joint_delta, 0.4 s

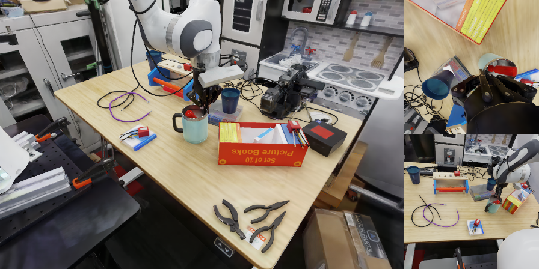R joints -36 40 19 -117 -28 153 -67, 559 -148 101, 0 0 -100, -94 34 0, 7. Camera 55 -589 533, 58 52 -63, 66 -75 -1

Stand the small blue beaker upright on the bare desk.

R496501503501503497496523
